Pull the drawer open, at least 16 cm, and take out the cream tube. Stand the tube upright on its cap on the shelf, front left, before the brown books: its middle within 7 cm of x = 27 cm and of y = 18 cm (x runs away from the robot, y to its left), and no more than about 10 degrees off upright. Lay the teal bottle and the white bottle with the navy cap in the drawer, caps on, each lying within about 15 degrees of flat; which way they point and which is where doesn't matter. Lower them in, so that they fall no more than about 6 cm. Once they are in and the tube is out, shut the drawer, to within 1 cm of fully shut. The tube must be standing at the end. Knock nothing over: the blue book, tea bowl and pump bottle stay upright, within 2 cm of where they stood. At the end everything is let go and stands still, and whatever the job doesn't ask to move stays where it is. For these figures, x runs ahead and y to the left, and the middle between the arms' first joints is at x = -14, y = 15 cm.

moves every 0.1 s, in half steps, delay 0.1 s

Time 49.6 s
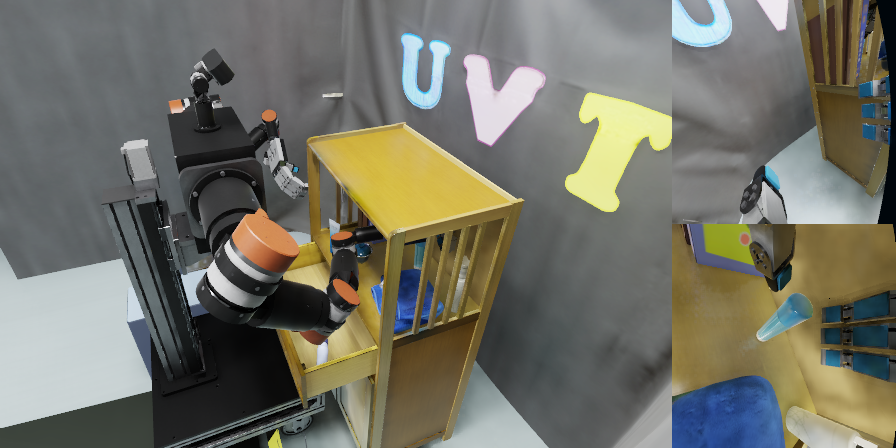C534 R568696516518591538410500544062e500680426 L459707646586538534537500407144e384690650

R500520500e508494501
R500524500
R498528499
R500520500
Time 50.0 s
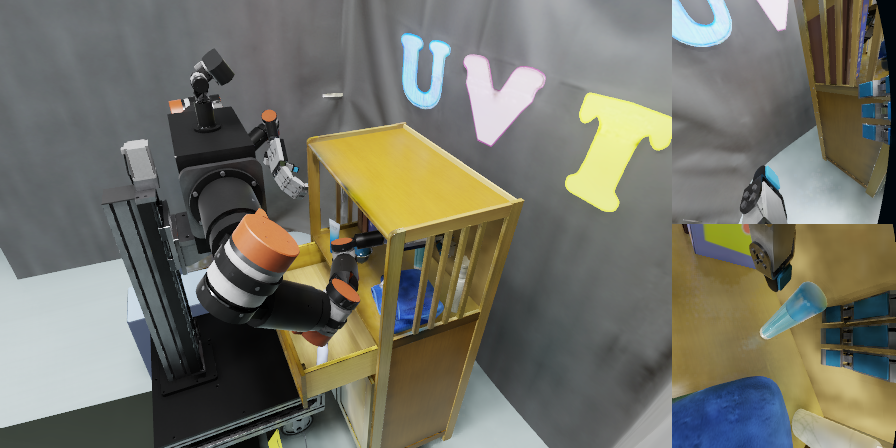C534 R568702516518591538410500544062e499681426 L459707646586538534537500407144e384690650

R500522500
R500526500
R500528500
R500520500
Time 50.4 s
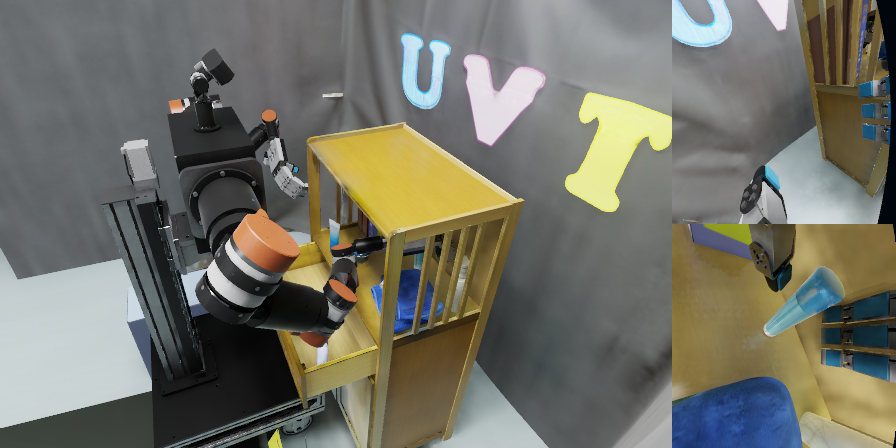C534 R568706516518591538410500544062e498681427 L459707646586538534537500407144e384690650

R501510498498500499496e508492501
R503502497e513490499
R507498499500500500493
R508500497
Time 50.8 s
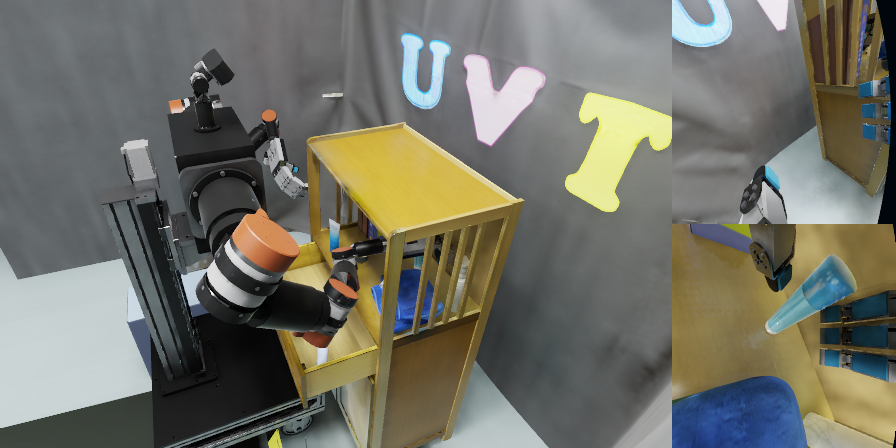C534 R569708515518591538410500544055e499681427 L459707646586538534537500407144e384690650

R503500497500500500460
R500500500501500498460
R500500500500500500489
R500500500500500500488
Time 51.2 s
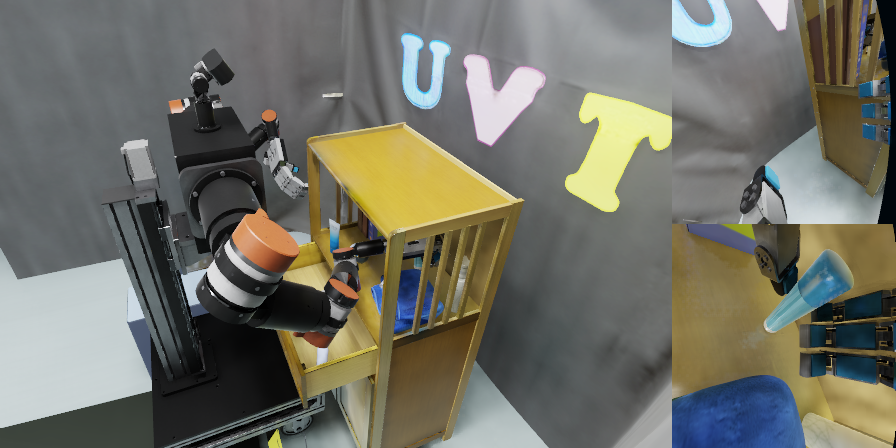C534 R569708515519591538410500544002e499681427 L459707646586538534537500407144e384690650

hold
hold
hold
R500488500
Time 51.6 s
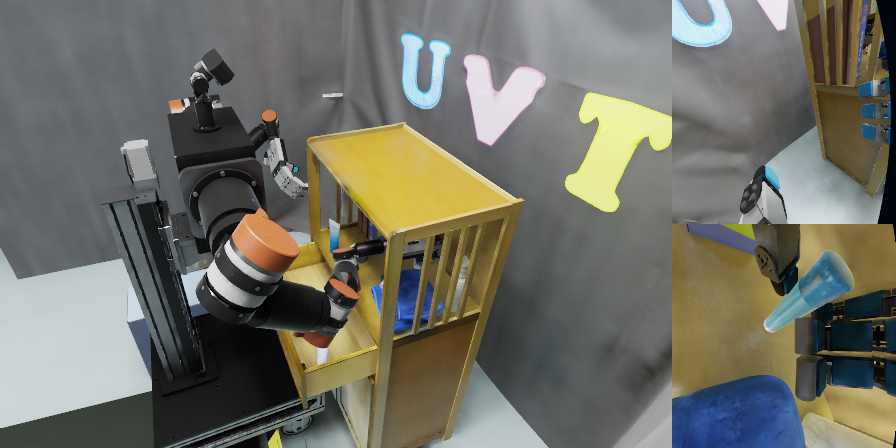C534 R569708515519591538410500544000e499680427 L459707646586538534537500407144e384690650

R500476500
R502472501
R502474501
R500474500
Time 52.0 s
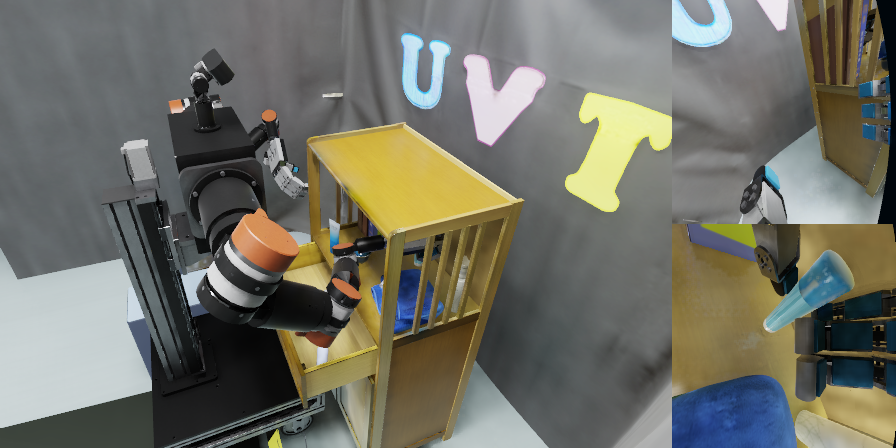C534 R569703515519591538410500544000e501679426 L459707646586538534537500407144e384690650

R500472500e519486497
R500472500e520484497
R502474501
R502486501
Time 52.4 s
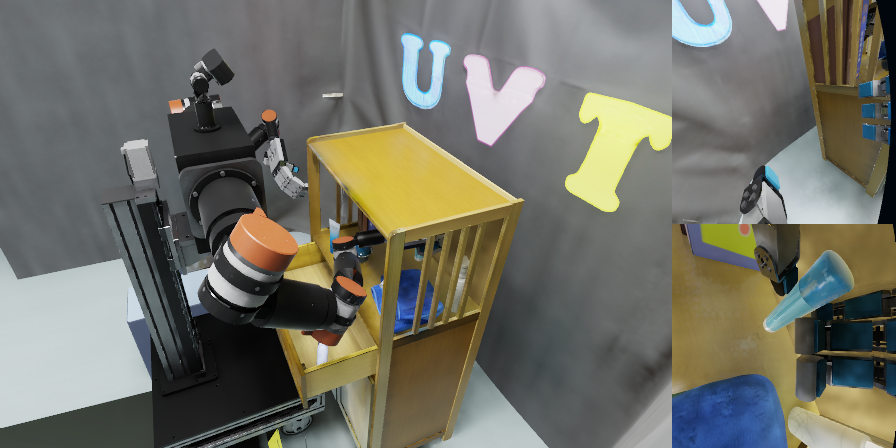C534 R569697515519591538410500544000e504677426 L459707646586538534537500407144e384690650

R500496500
hold
hold
R498502499500496500500e503502493
R490508503499488502500e508506475
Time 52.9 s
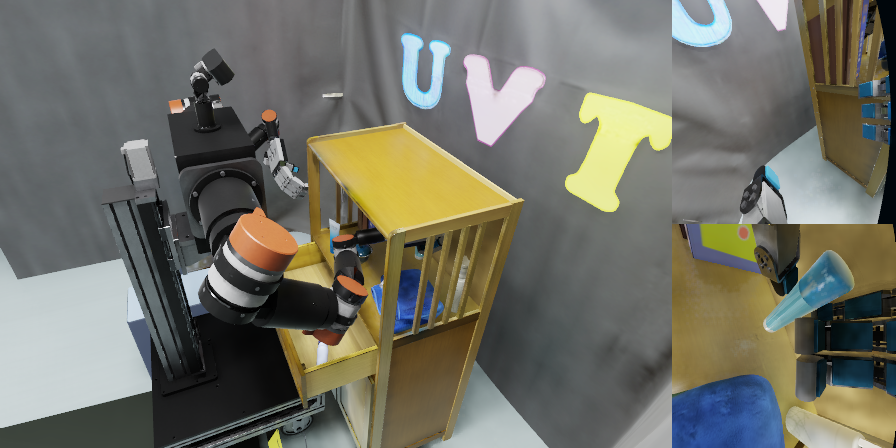C534 R569697515519590538410500544000e505677425 L459707646586538534537500407144e384690650

R479514504499478502500e514512456
R465516501501468503500e517516431
R450516495500460504500e518516412
R432510486500454504500e515514398
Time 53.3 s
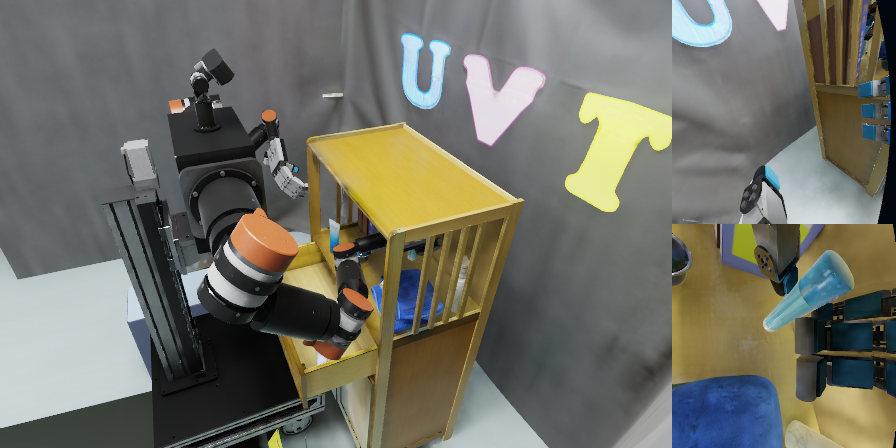C534 R563699516509591541403498525000e507679414 L459707646586538534537500407144e384690650

R414500472502452501500e510510385
R398490459501450498500e503504380
R387480450499450497500e497498380
R382474439498454495500e491490384
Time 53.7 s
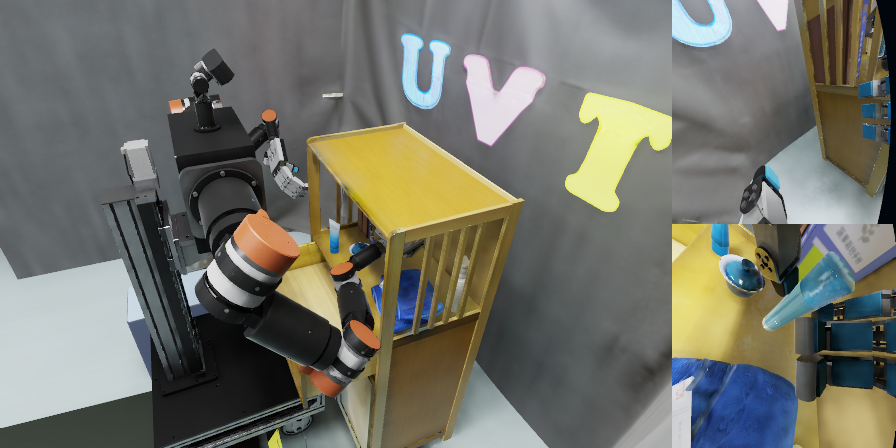C534 R539697509491591542402498483000e509680388 L459707646586538534537500407144e384690650

R384470436496458494500e487484393
R392470437495462491500e484480407
R407474443497468492500e484480422
R427480456496478494500e486482443
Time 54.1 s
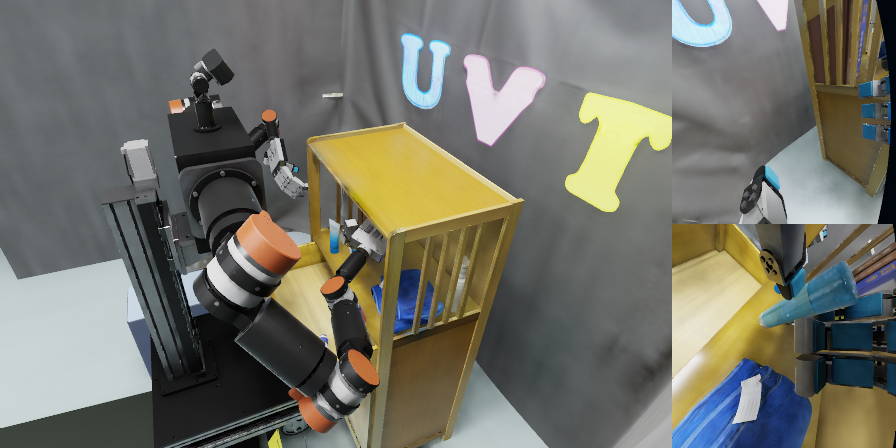C534 R518692498485592536409502458000e507678370 L459707646586538534537500407144e384690650

R457488472497488497500e491490468
R483496489e495496485
R497500497
hold
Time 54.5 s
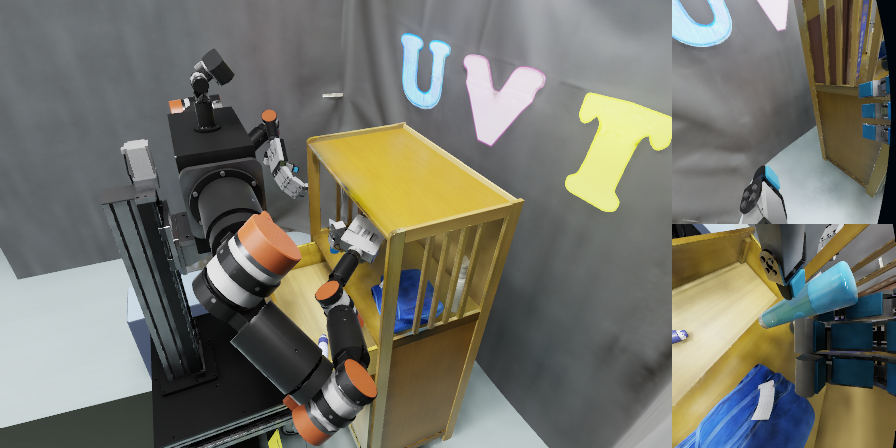C534 R510690494484593534413503451000e505676363 L459707646586538534537500407144e384690650

hold
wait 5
R495500502499496497500e501500503
R480506511498490495500e503502508
R461516521493482491500e508506518
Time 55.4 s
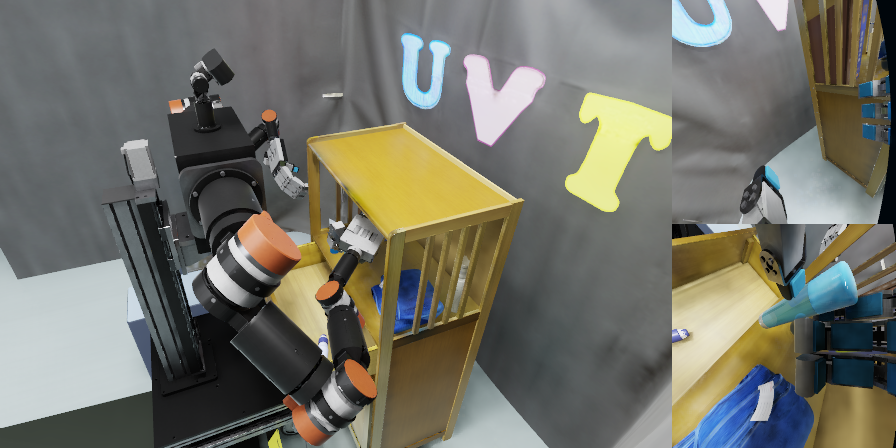C534 R508690495485593532415504447000e505676364 L459707646586538534537500407144e384690650

R444524527489474485500e510508528
R430532530487468480500e512508535
R422544529484462476500e513508542
R419554525481458473500e514508546
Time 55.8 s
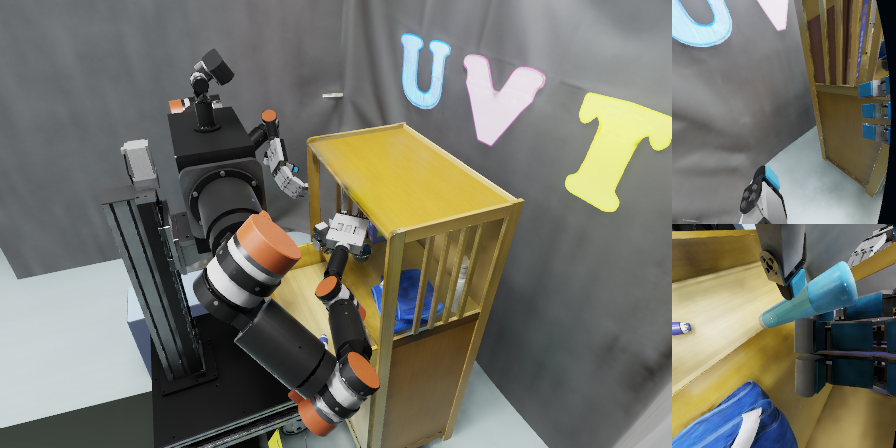C534 R495697500491597521429508431000e507677370 L459707646586538534537500407144e384690650

R422564516476456469500e514506551
R428572508473454465500e514504555
R440578499474456464500e514504557
R456582491472458463500e512502556
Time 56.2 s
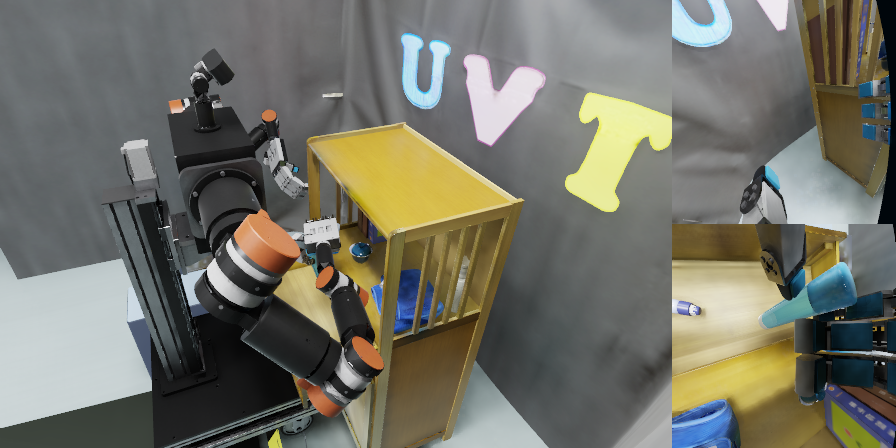C534 R479712502512599502458507409000e510678381 L459707646586538534537500407144e384690650

R473580482470460462500e509500558
R487574478470464462500e508498555
R505566478473468461500e509494553
R513556477476472464500e507494548
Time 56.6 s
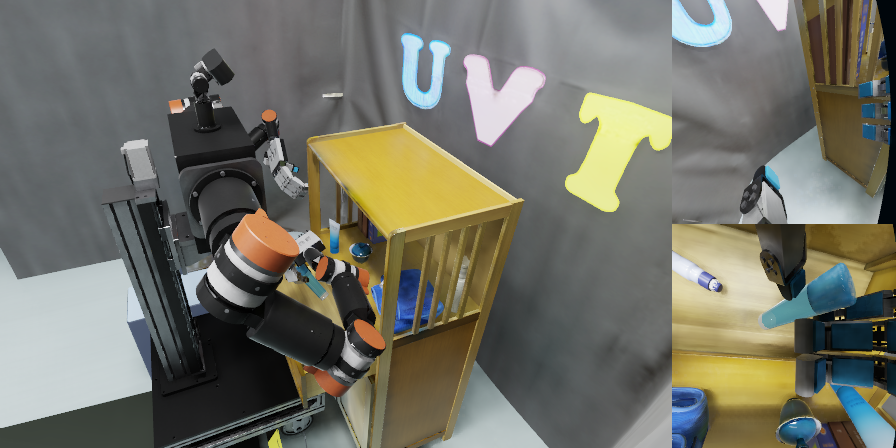C534 R474729498542590488487493401000e512678392 L459707646586538534537500407144e384690650

R519544480478478469500e503496540
R522534483482484475500e502496533
R518522488488488482500e501496524
R511512494491494490500e500498515
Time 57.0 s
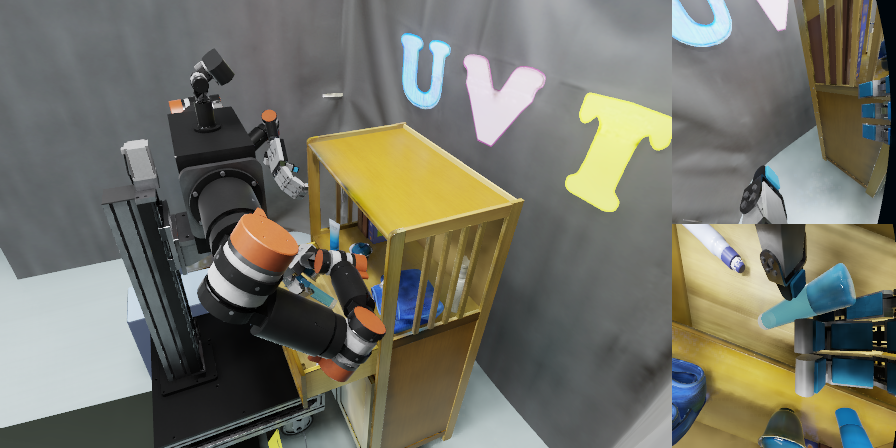C534 R479739493563576483499478402000e513677401 L459707646586538534537500407144e384690650

R505504498e500500506
hold
hold
hold
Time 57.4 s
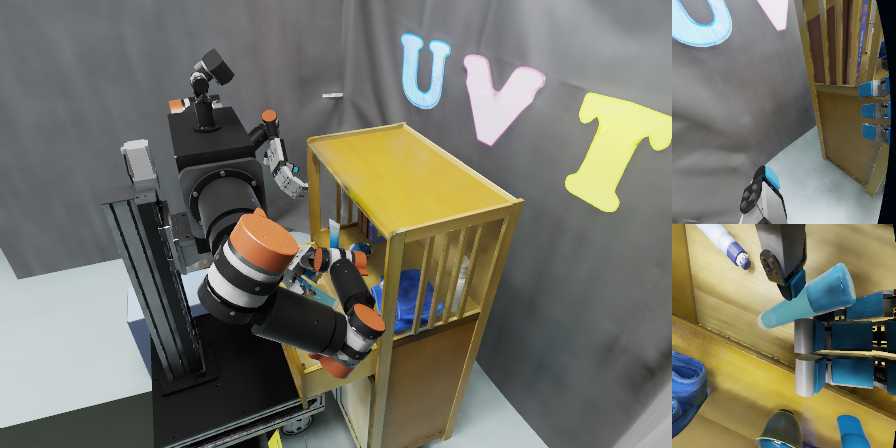C534 R480739493564574482500476403000e513677402 L459707646586538534537500407144e384690650

hold
R500512500
R500524500
R498528499
R498526499
R498520499
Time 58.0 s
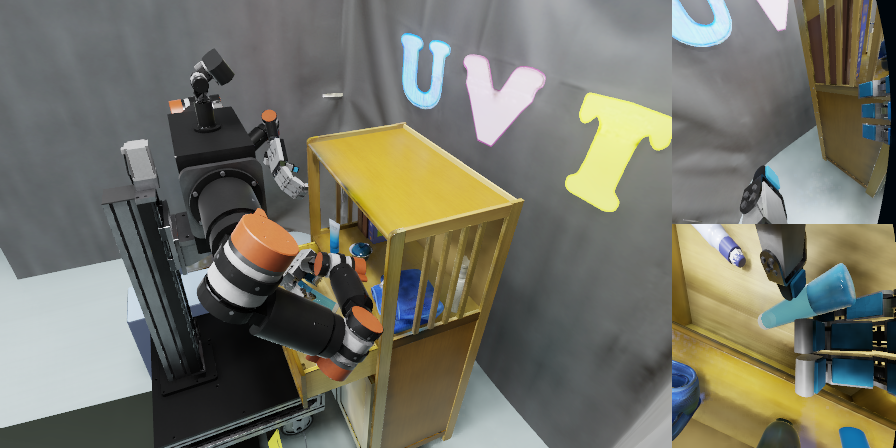C534 R480744493565574482500477403000e511679402 L459707646586538534537500407144e384690650

R498512499
R500510500
R501510498
R499506497500500500526
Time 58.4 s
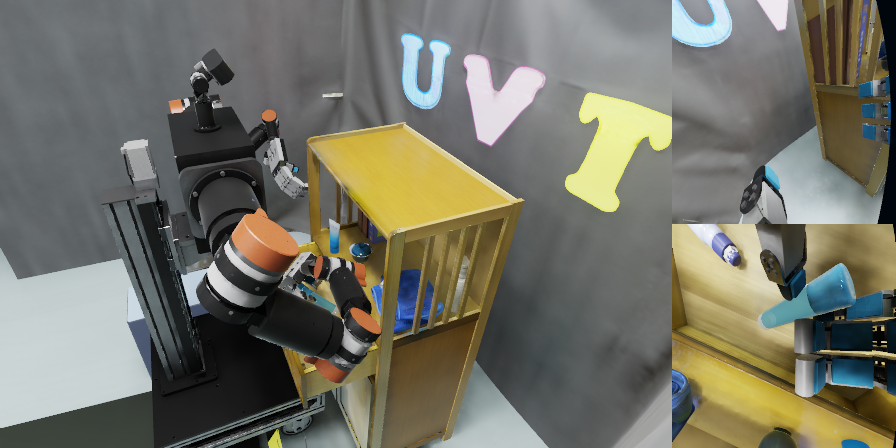C534 R480747493565574482500476403000e510680401 L459707646586538534537500407144e384690650

R499502497500500500526
R500500496500500500538
R500500496500500500526
R501500498500500500537
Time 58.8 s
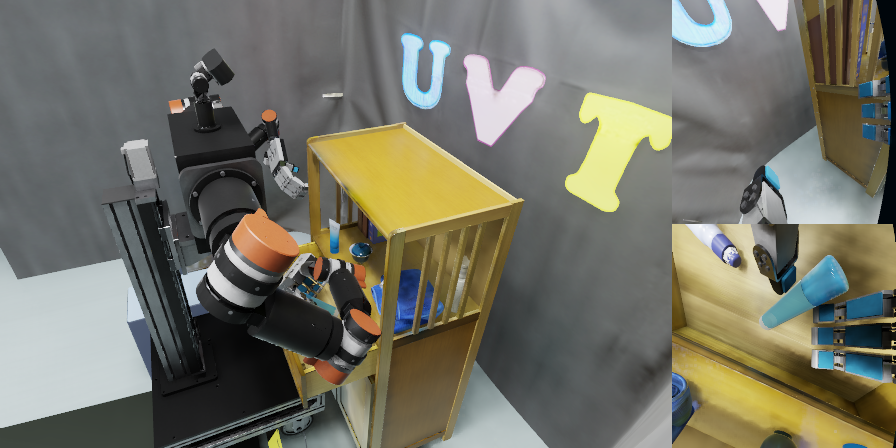C534 R479747492565574482500476403042e510680401 L459707646586538534537500407144e384690650

R501500498500500500527
R501500498500500500513
hold
R500488500
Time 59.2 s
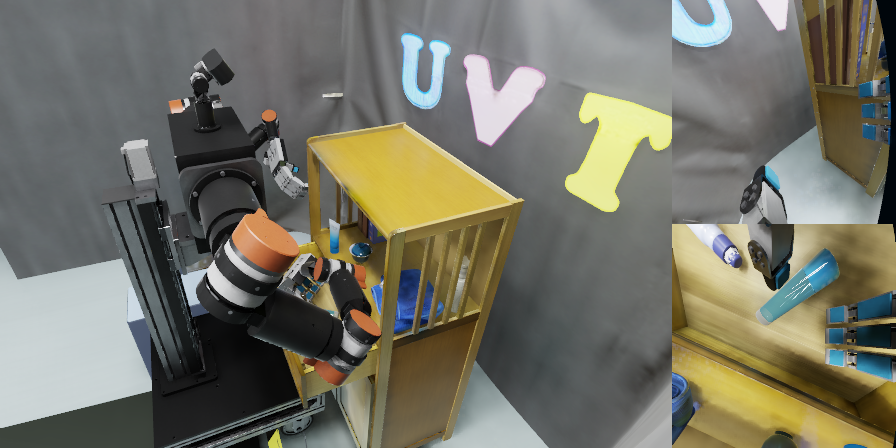C534 R480747492565574482500476403073e510680400 L459707646586538534537500407144e384690650

R500476500
R500472500
R500474500
R502474501
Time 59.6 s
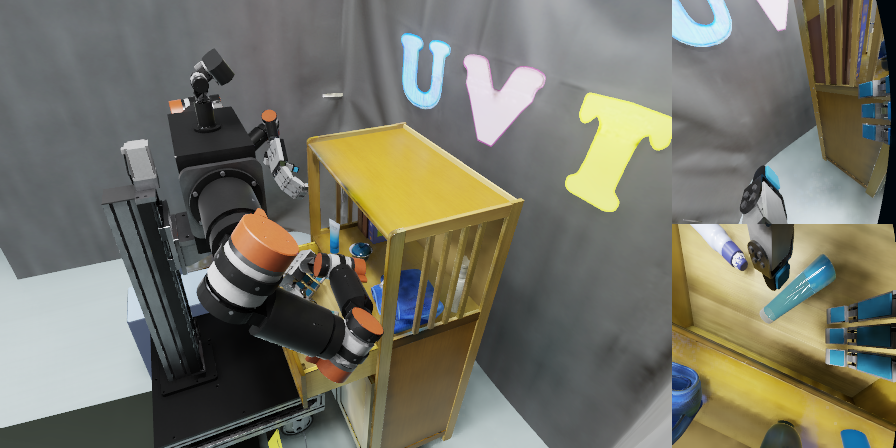C534 R479742492564574482500476403074e512678401 L459707646586538534537500407144e384690650

R502472501
R502472501
R502474501
R500486500
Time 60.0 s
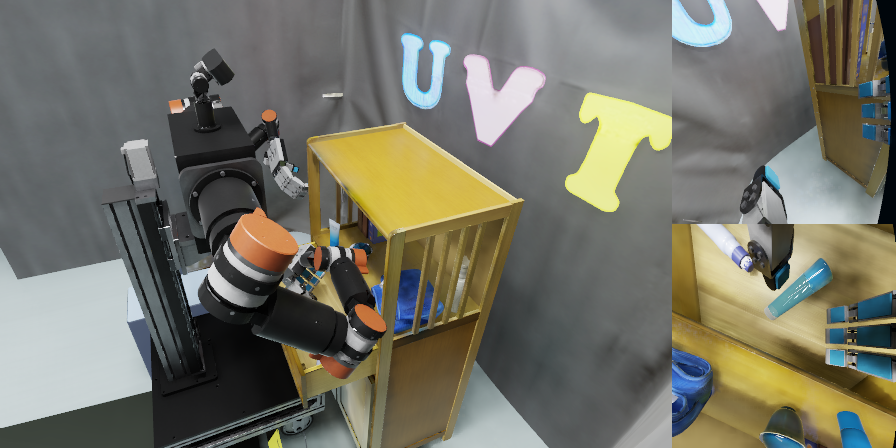C534 R479737492564574482500476403074e513677401 L459707646586538534537500407144e384690650

R500496500
hold
hold
R490498503503500503500e494506493
R465492505513504512500e479524477
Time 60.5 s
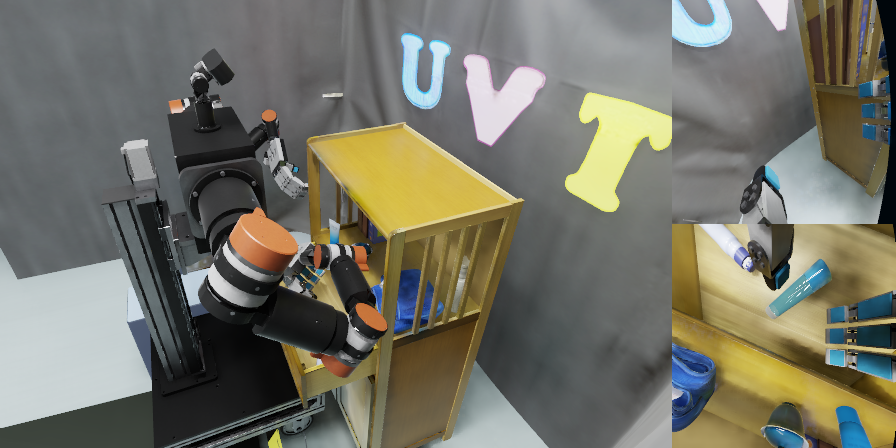C534 R479735492564575482500477403074e513677400 L459707646586538534537500407144e384690650

R439484508523510522500e459546453
R423470508529516529500e437558436
R425456504532522532500e422558425
R436446498535526531500e413550417
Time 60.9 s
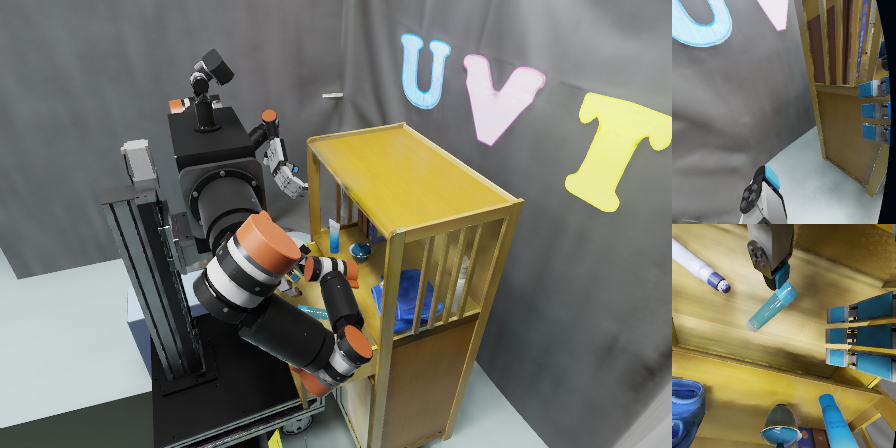C534 R466730494549587492493495400074e503686391 L459707646586538534537500407144e384690650

R452444491532528528500e411538417
R467446485525524523500e417526428
R483456484519520516500e435514441
R492474488511514511500e460504465
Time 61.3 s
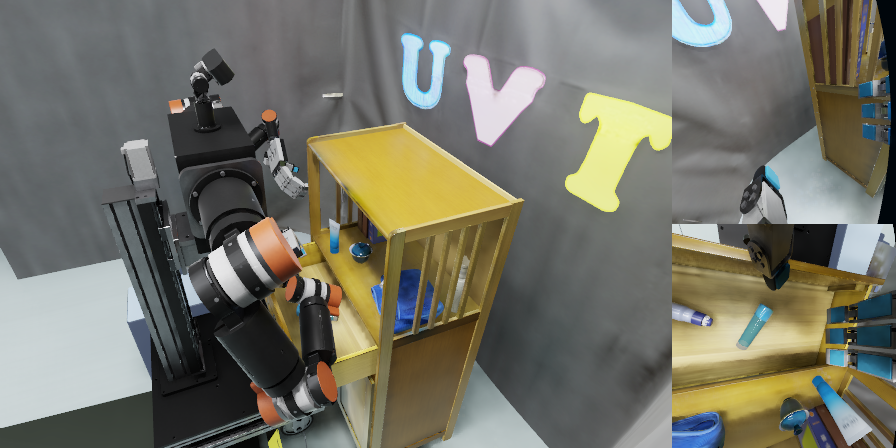C534 R457718492532595505474514405074e486693375 L459707646586538534537500407144e384690650

R498490495505504504500e484502485
hold
hold
hold
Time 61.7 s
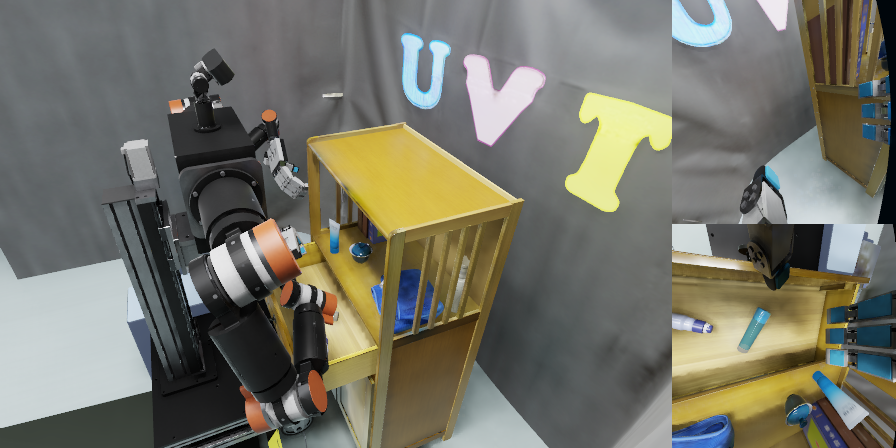C534 R457715491529595508470517406074e482694371 L459707646586538534537500407144e384690650

hold
hold
hold
R495504496499502502500e487504495
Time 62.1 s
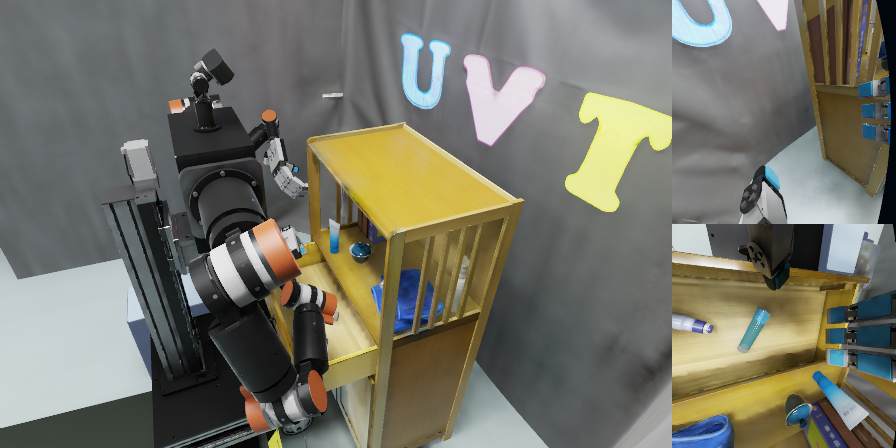C534 R457715491529595508470517406074e481694371 L459707646586538534537500407144e384690650

R482514486499506508500e467504480
R465524475500512515500e447500459
R447532459501518520500e430492444
R430532444499520523500e416482430
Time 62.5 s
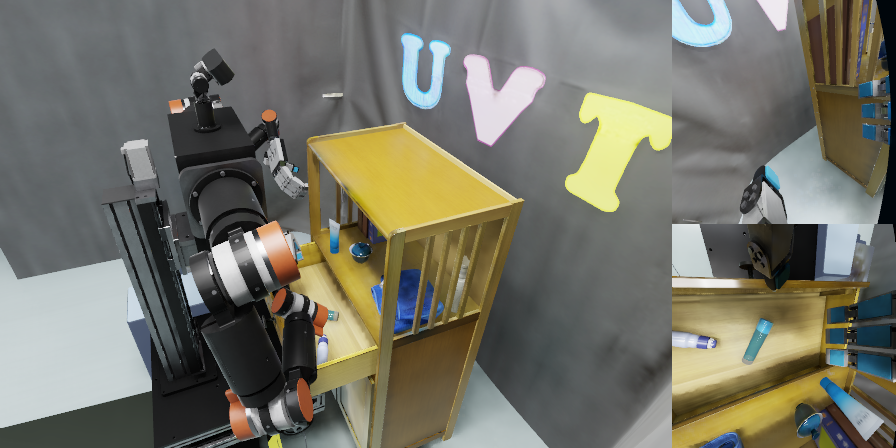C534 R452719488522597507462515409074e473693365 L459707646586538534537500407144e384690650

R417528432498522525500e410468425
R409520422498522527500e406456423
R404504418497520525500e412442424
R406490419495518524500e424434433
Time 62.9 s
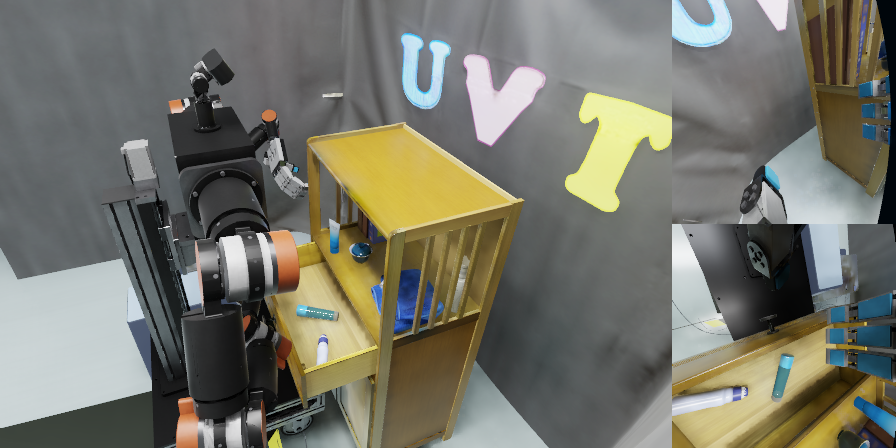C534 R434723473505600504445506417075e455686349 L459707646586538534537500407144e384690650

R412482424497516525500e438432440
R427476434497514518500e452438453
R447476450497510512500e468450468
R466484471498506510500e481470482
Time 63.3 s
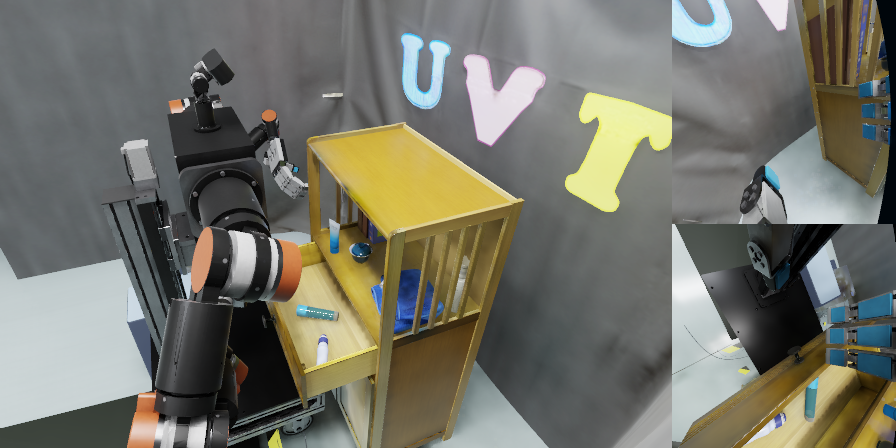C534 R418719458491600502436496424075e443674338 L459707646586538534537500407144e384690650

R487494488e494488493
R497498497
hold
hold
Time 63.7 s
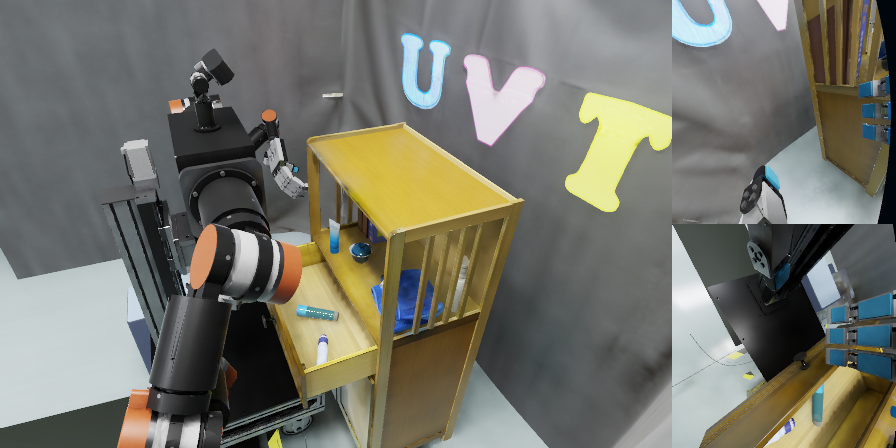C534 R415717456488599502435494425075e441670336 L459707646586538534537500407144e384690650

hold
R507520492498502495500e502500501
R523566470492504484500e507502499
R542608444486506471500e513502499
R555620427484506465500e516502498
R553604427485504468500e513502499
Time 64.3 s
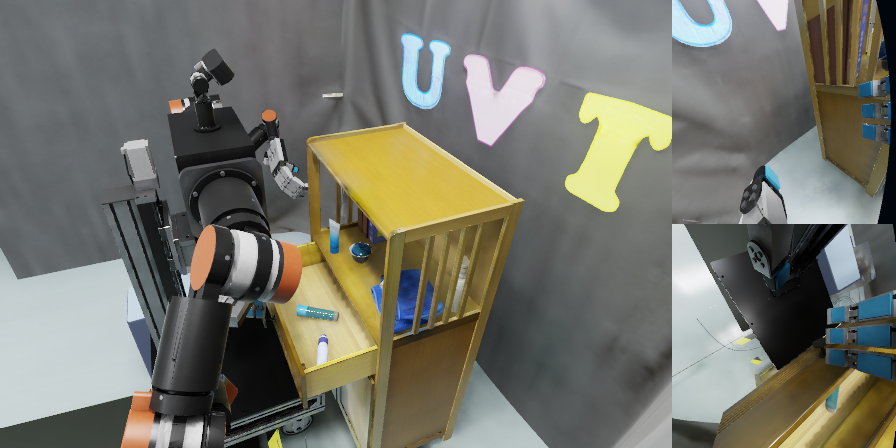C534 R423737445507600493431500428075e443671336 L459707646586538534537500407144e384690650

R538566448490504477500e509502499
R515524478496502490500e504500500
R501504496
hold
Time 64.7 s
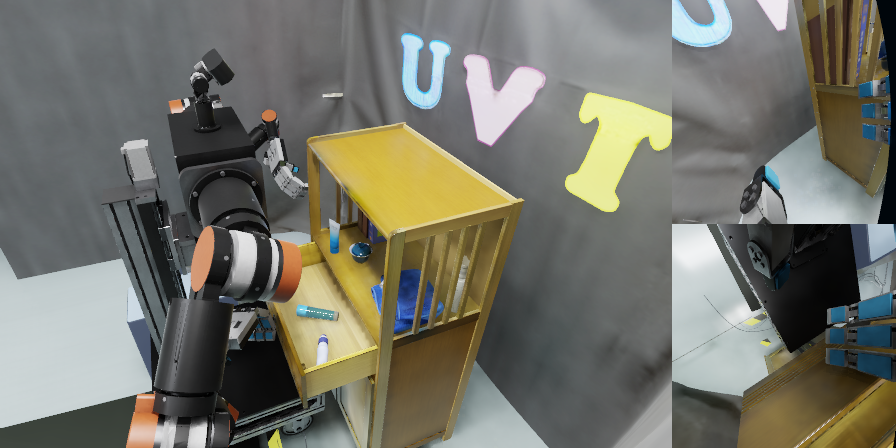C534 R428745439517598489430504429075e445671336 L459707646586538534537500407144e384690650

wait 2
R511500504
R522500509
R526500510
R519500506
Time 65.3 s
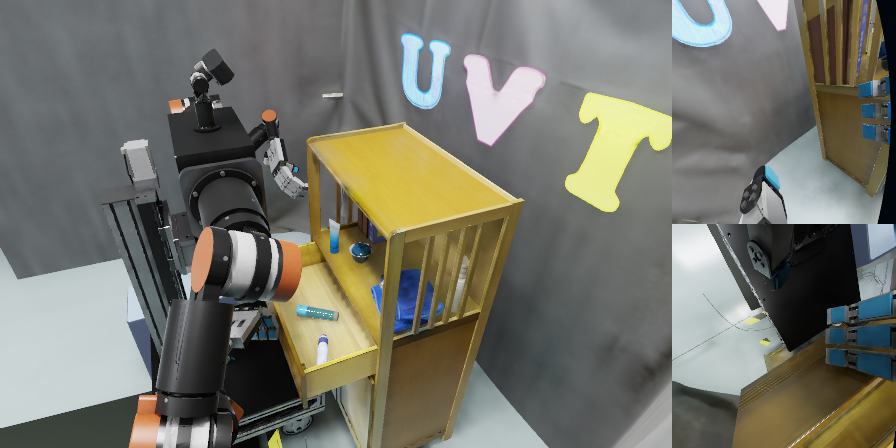C534 R431745440517598489430504429075e446671336 L459707646586538534537500407144e384690650

R521500506
R526500510
R528500511
R528500511
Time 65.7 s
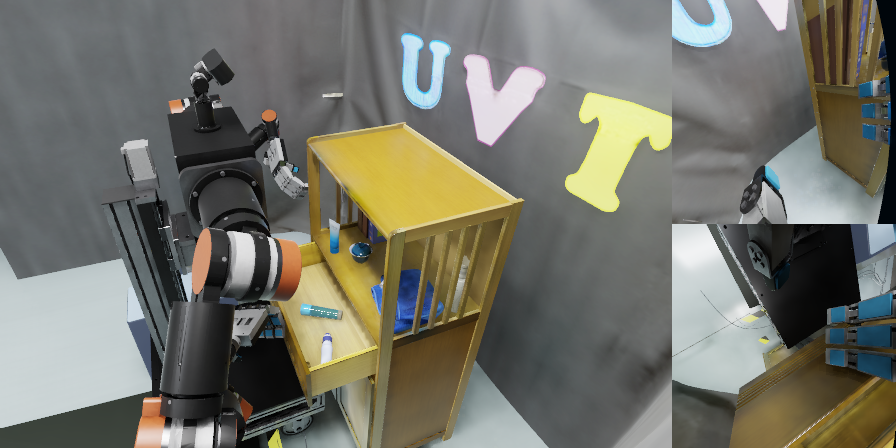C534 R435745442517598489430504429075e448672336 L459707646586538534537500407144e384690650

R528500511
R526498510
R522498509
R523500507
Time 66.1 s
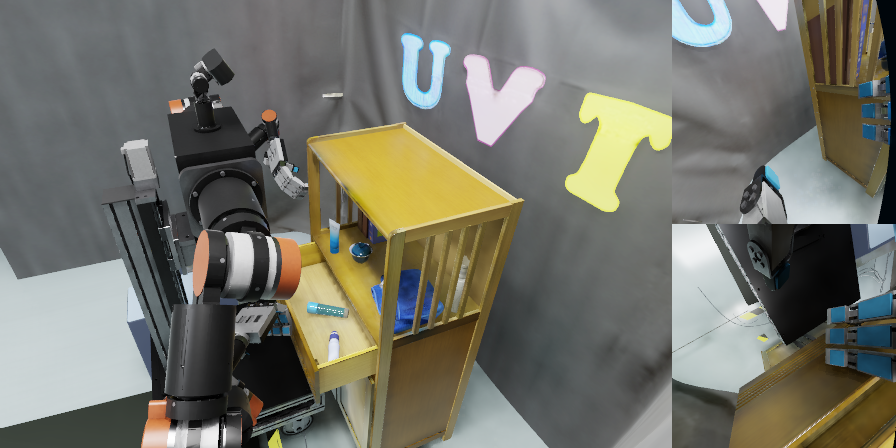C534 R441745444517598488430504429075e451673336 L459707646586538534537500407144e384690650

R527500509
R528500511
R528500511
R528500511
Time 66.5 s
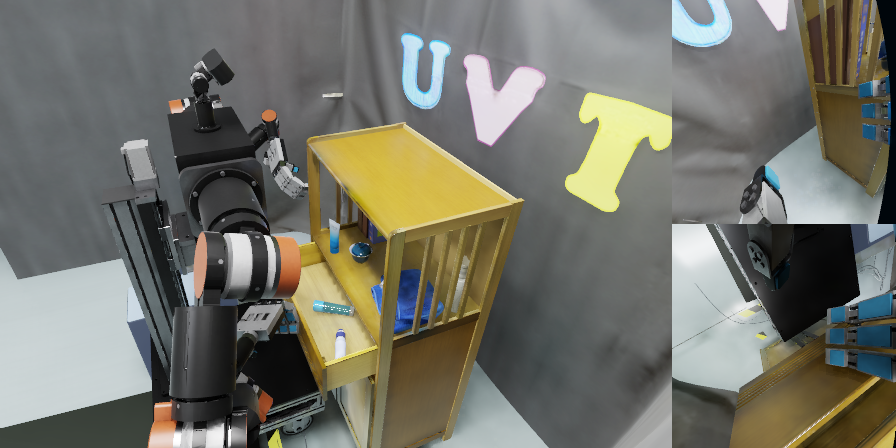C534 R446745446517598489430504429075e453674337 L459707646586538534537500407144e384690650

R528500511
R522498509
R523498507
R527500509
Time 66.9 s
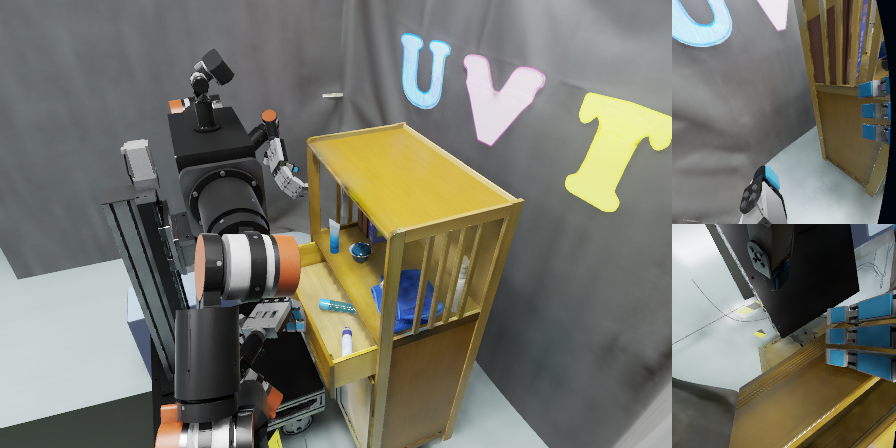C534 R451745448517598489430504429075e456675337 L459707646586538534537500407144e384690650

R528500511
R528500511
R528500511
R528500511
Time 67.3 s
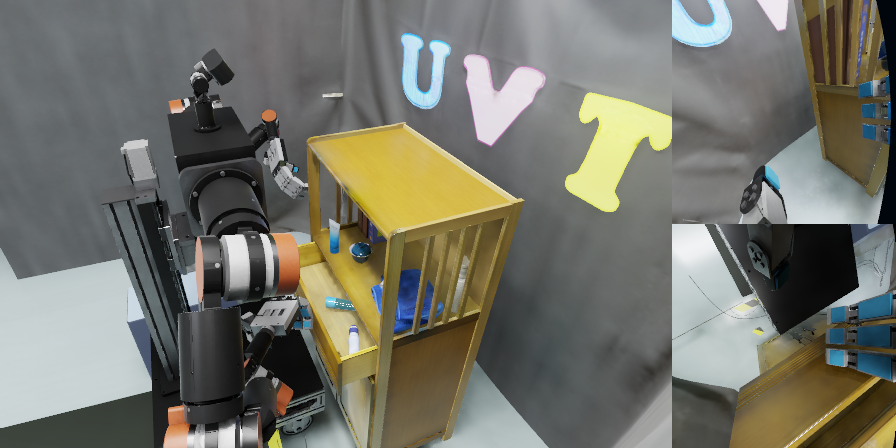C534 R457745451517598489430504429075e459676338 L459707646586538534537500407144e384690650

R522498509
R522498509
R524500510
R529500509
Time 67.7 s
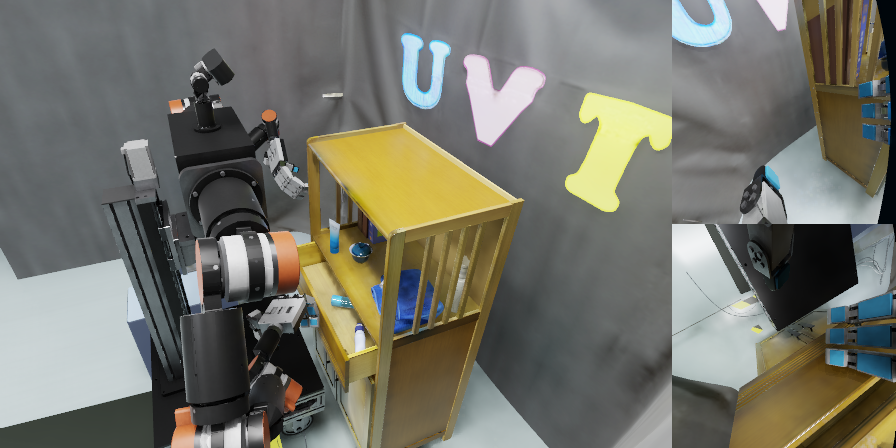C534 R461745452517598489430504429075e461677339 L459707646586538534537500407144e384690650

R529500509
R528498511
R528498511
R522500509
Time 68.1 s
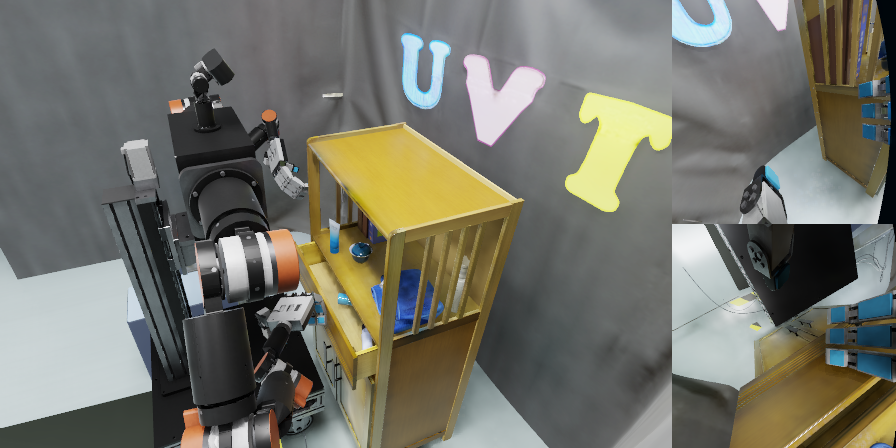C534 R468745455517598488430503429075e465678341 L459707646586538534537500407144e384690650

R522500509
R526500510
R528500511
R528498511
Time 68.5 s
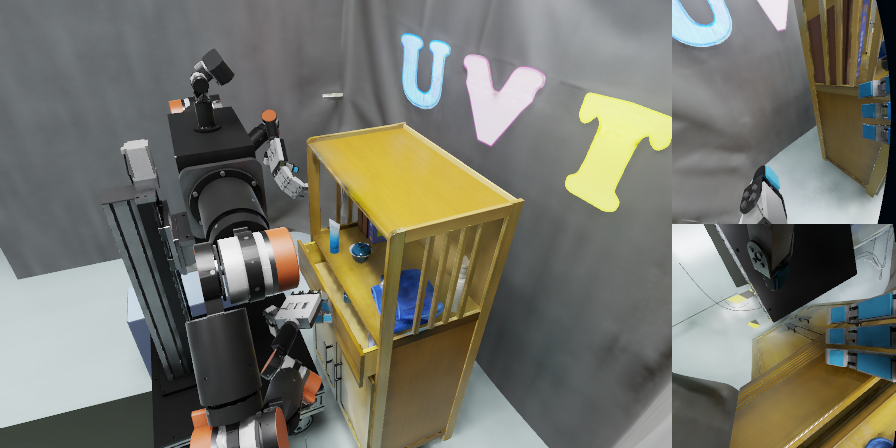C534 R472745456517598489430504429075e468679342 L459707646586538534537500407144e384690650

R526498510
R526500510
R522500509
R520500508
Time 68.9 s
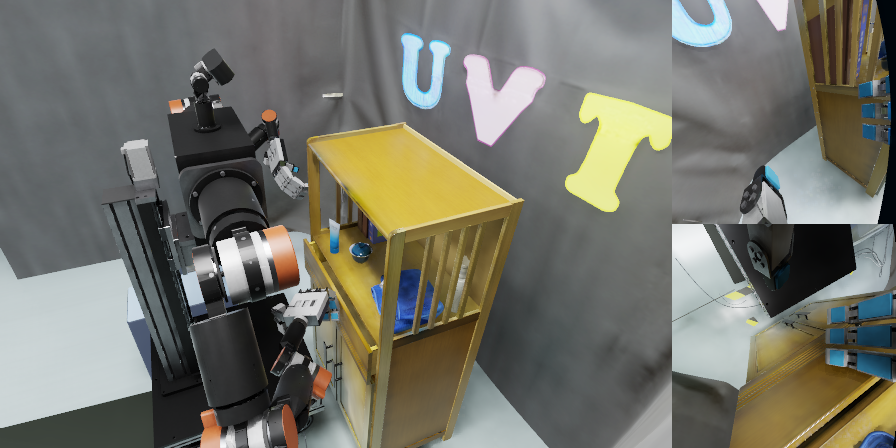C534 R477745459517598489430504429075e471680343 L459707646586538534537500407144e384690650

R522500509
R513500505
R504500501
R491500496
